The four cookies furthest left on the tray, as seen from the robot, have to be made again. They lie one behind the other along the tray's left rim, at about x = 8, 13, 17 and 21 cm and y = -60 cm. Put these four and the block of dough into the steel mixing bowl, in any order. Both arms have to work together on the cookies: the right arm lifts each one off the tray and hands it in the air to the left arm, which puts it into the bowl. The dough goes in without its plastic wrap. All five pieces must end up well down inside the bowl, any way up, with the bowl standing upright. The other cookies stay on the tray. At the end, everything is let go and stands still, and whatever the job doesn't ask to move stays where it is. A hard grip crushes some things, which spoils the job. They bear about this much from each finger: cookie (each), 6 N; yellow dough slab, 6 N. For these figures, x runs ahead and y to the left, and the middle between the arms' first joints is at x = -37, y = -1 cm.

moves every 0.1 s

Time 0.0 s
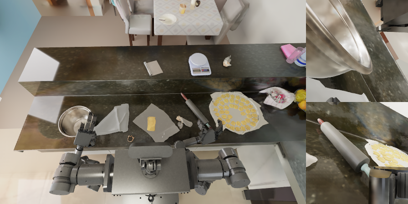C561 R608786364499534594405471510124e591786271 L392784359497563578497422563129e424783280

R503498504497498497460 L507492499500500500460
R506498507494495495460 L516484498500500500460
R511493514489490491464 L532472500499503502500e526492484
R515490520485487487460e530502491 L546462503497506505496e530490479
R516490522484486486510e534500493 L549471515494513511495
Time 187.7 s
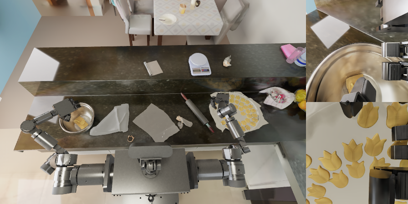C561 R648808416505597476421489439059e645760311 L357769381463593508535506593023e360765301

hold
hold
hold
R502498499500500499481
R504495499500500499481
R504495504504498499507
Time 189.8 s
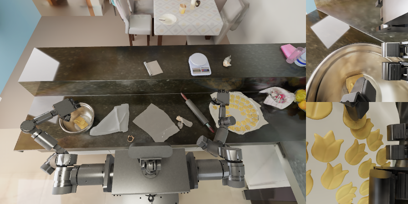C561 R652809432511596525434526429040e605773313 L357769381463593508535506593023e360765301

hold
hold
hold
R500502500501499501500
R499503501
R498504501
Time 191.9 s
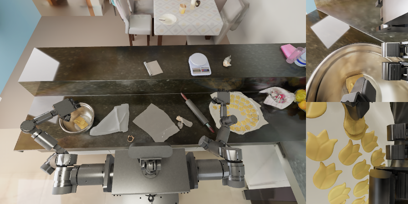C561 R652807433510596526439526425040e610772313 L357769381463593508535506593023e360765301

R501502495495486493500
R501501494494485492500
R501501494494485492500
R501501494494485492500
R501501495494485493500
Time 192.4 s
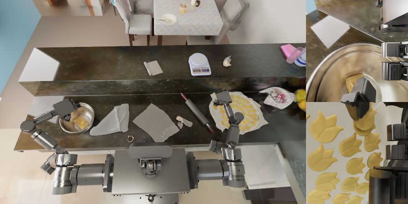C561 R652808430516597519467524409040e627770310 L357769381463593508535506593023e360765301

R501502495495485493500e520485508
R500502496496488495500e513487509
R500501498497492497500
R501501499499497498500
hold
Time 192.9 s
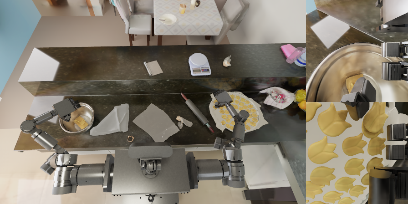C561 R652810428520596517483520404040e633765313 L357769381463593508535506593023e360765301

hold
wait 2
R501502503498500500500
R502503505496501499500
R501503504
R500505501
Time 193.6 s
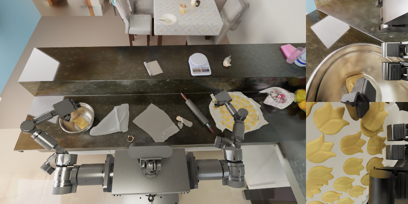C561 R652811430522597514483518403040e634763315 L357769381463593508535506593023e360765301

R499504500
R500502500
R500501500
hold
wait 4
R500502499500500500494
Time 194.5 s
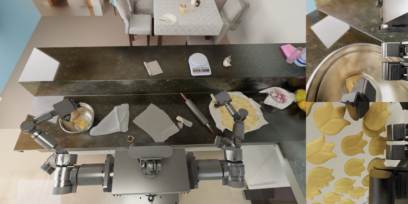C561 R652812430522597514482518403039e633763315 L357769381463593508535506593023e360765301

R500502499500500500494
R500501498
R500501496
R499500496
R499500496
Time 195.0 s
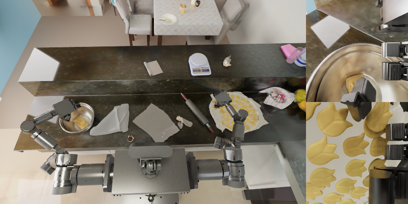C561 R652812428522597514483518403034e633764313 L357769381463593508535506593023e360765301

R500500497
R500500497
hold
hold
R500501501
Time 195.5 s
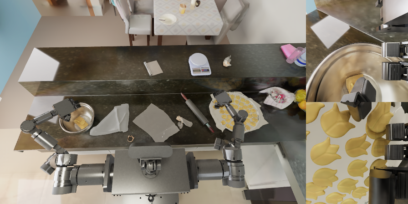C561 R652812428522597514483518403034e633765312 L357769381463593508535506593023e360765301

R500501502
hold
hold
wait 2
R500499502501499500505
R500499504501499500505
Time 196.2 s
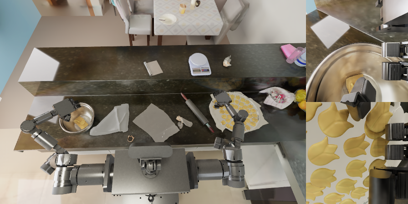C561 R652812428522596515483519403036e633764313 L357769381463593508535506593023e360765301

R500499504501499501500
R500499504
R500501503
R500502501
hold
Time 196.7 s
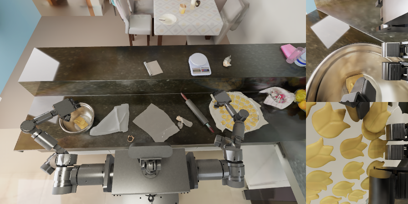C561 R651813429521597515484519403037e633763316 L357769381463593508535506593023e360765301

R500501500
hold
hold
hold
hold
R501501500500499500487
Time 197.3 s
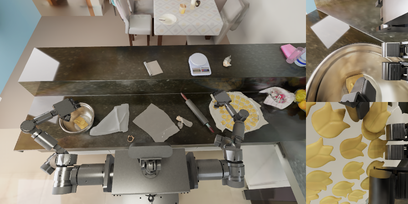C561 R651813430521597516484519403033e633762316 L357769381463593508535506593023e360765301

R501502499500499500487
hold
R500501500
hold
hold
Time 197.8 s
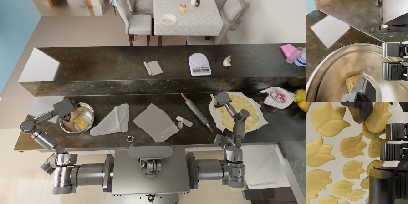C561 R652813430521597516484519403027e633762316 L357769381463593508535506593023e360765301

hold
hold
hold
hold
R500499499500500500512
R500498498500500500512
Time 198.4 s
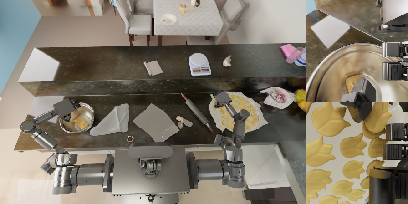C561 R652813429521596516485520403032e634762316 L357769381463593508535506593023e360765301

R501500498
R501500497
R500500496
R500500496
R500500498
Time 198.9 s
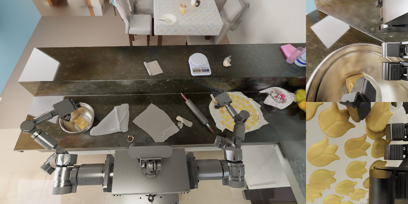C561 R652813428521596516485520403033e634763314 L357769381463593508535506593023e360765301

R500500499
hold
hold
R500499501
R500499503
R500499502
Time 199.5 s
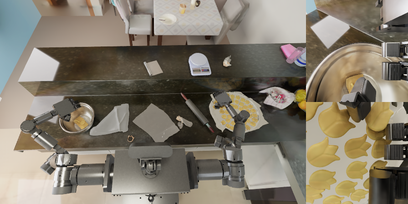C561 R652813428521597516485519403033e634763314 L357769381463593508535506593023e360765301

R500500501
hold
hold
hold
hold
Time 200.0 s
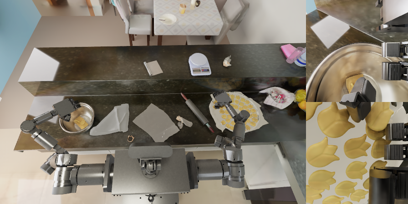C561 R652813428520597516485519403033e634763315 L357769381463593508535506593023e360765301

R500500500500500500491
R500500500500500500491
hold
R500500500500500500505
hold
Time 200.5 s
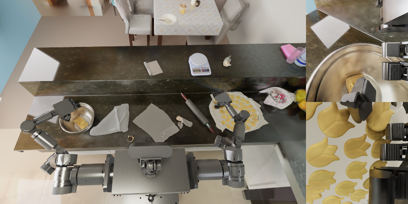C561 R652813428520597516485519403027e634763315 L357769381463593508535506593023e360765301

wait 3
R500499500
R500498500
R501497500
R501497500
R500496499
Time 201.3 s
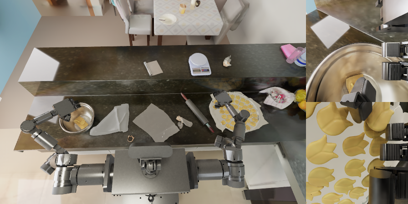C561 R652811428521596516485520403027e634763314 L357769381463593508535506593023e360765301

R500494499
R501493499
R501492499
R501491499
R501489499
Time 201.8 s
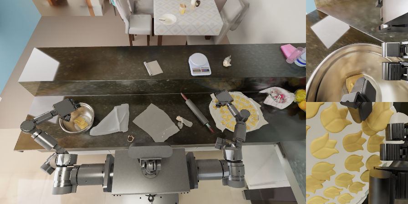C561 R653807428521597516485519403027e635764312 L357769381463593508535506593023e360765301

R501493500
hold
hold
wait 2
R496496499 L510498501501502500500
R492492498 L521496501503503499500
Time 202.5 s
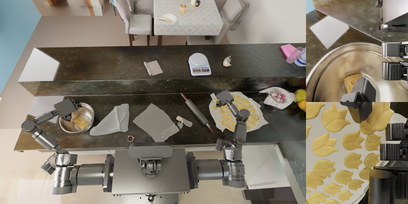C561 R652804427521597516484519403027e635765310 L360769381464593509537505593023e362766301

R482485496500498501500 L535495502504505497500
R474479495500496502500 L546493503505507497500
R464476493500495503500 L549493504506507497500
R455475491500494504500 L549492504506507496500
R451477490500493504500 L550492503506508496500
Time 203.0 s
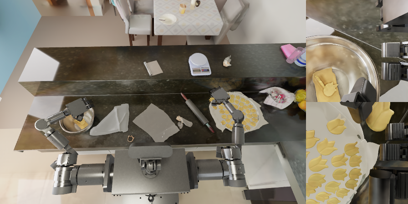C561 R633792423512598517492518402027e635770304 L384766383471593523548494587023e373772303

R450478489500493504500 L550492504506508497500
R448479489500493504500 L549492504506507497500
R448481490500494505500e479511499 L549492503506507496500
R447483490500494506500e475512501 L550493503505507496500
R446483490500494507500 L549492504505507496500
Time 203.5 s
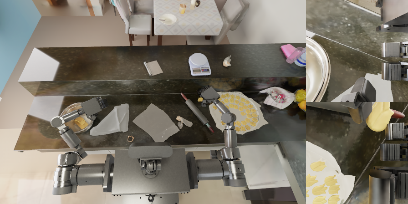C561 R604781416499599517502517401027e626775302 L411761386481591536559481578023e387775305

R446483491499495509500 L549492503506508497500
R446484491498496510500 L549492503506508497500
R445486491498496512500 L550492503505507496500
R445486492498496514500 L550492503505507496500e532499502
R445487492496497516500 L549493503506507496500
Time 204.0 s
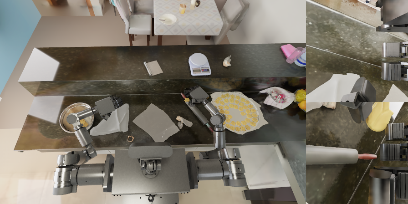C561 R574773411475596510506512401027e609779302 L438757389492587549568469566023e402776306

R444488492496498516500 L549492504506507496500
R444488492496499517500 L549492503505508497500
R444489492495499519500 L550492503505508497500
R443490493495499520500 L550492503506507496500
R443489493495500521500e445491488 L550491503505507496500
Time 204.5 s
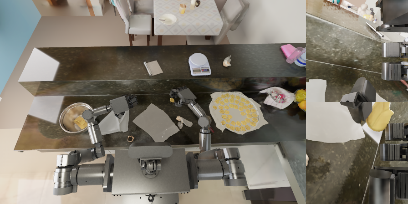C561 R543768405443582500506504400027e584779298 L466753392505581559574458552023e416773308

R443490493494500521500e447489485 L549491503505507497500
R443490492494500522500 L549492503506508497500
R446491493494500520500 L549493503505508496500
R450491494494500519500 L549491503505507496500
R459492495496500516500e490498490 L542492502504506497500
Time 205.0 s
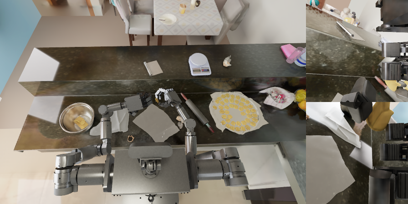C561 R514762401417555492506495400027e563773290 L492749395519573566578448536023e426766312

R468495495497499512500e501503493 L536494501503505498500
R481497497498500507500 L524496501503504498500
R489498498498500505500 L513497501502502499500
R495499500e504503500 L506499500
Re505503500
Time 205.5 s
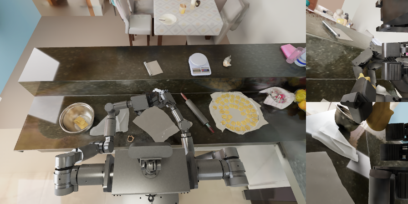C561 R506761399411545489508492401027e563774288 L501747396523570567578445530023e430762314

hold
hold
hold
L501502502
L503505505
L505511508
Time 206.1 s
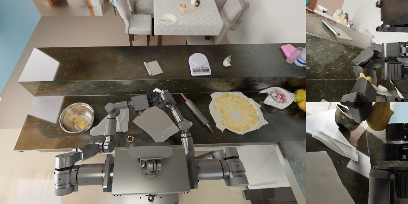C561 R506761399411545489508492401027e563774288 L502750397523570568578446530023e430761315

L507515511
L507513510
L506510508
L504507506
L502504504
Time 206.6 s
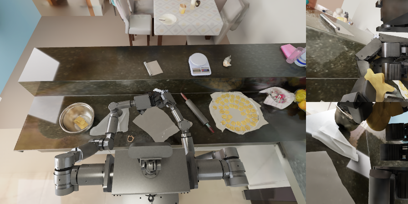C561 R506761399412545489508492401027e563774288 L505756401523570567579446530023e430759318

L501502501
hold
hold
hold
L499499501500500500483
L499498502500500500483
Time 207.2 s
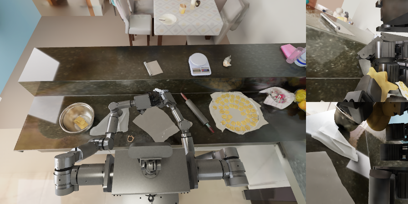C561 R507761399411545489508492401027e563774288 L505756402523570567579446530005e430758318

L499498502500500500507
L500499501500500500507
L500500500500500500506
L500500500500500500506
L500500500500500500506
R500500500500500500518 L500500500500500500505
R500500500500500500518 L500500500500500500506
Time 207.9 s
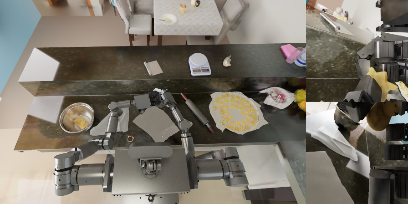C561 R507761399411545490508492401037e564774288 L505756402523571567579446530005e430759318

R510500501500500499506 L490498498500500500507
R521500503 L479497496499500500506
R541503507501504494500 L461498494497496502506
R556505508501507490500 L446501491495493503507
R563508508501509487500 L441503490494491504507
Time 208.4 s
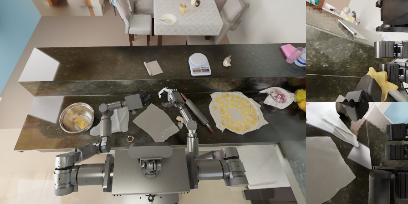C561 R526764402416555496500492400040e567776289 L486753399516575564577450539005e423766314

R564509508501510485500 L440504491493491505507
R564510508501510484500 L439504491493490505507
R564511508501510483500 L439504491493489505507
R564511508501511483500e507500508 L440504491493490505507
R564510508501511483500e506499508 L439503492492490505507
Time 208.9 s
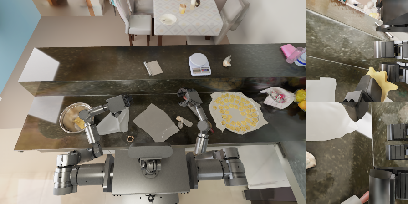C561 R561770408438578512478498402040e574778291 L453755392498585553571464560005e410774308

R563509507500511484500 L439503492492489505507e476504500
R564511507501511483500 L439504492492489505507e476503501
R564513508501511484500 L439504492492489505507
R564514508500511485500 L439504491492489506507
R563515507500511485500 L439504491492490506506
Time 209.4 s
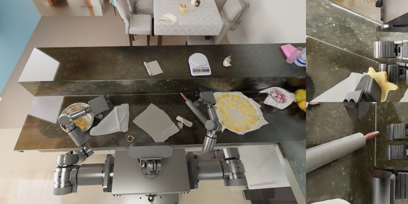C561 R596777413468592523459509409040e586780294 L419757387481591536559481579005e394774308

R563516507501511485500 L440504492493490505505
R562518508500510487500 L440505492492489505507
R561519508500509488500 L439506492492490505507
R561522508500509489500 L439506492493490505507
R560525508500510490500e531499501 L440507492492490505507
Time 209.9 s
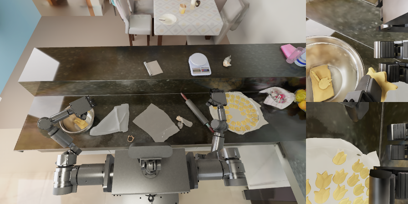C561 R630788418496596527447521418040e603782294 L387759381468593518543498590005e376771307

R557530507499509491500e533497500 L440510493493492504507
R552532507500508493500 L441512493494493503507
R534532504500505495500 L453516495496495502507
R517533502500502498500 L464519498499498501507
R508524501 L477515499499500500507
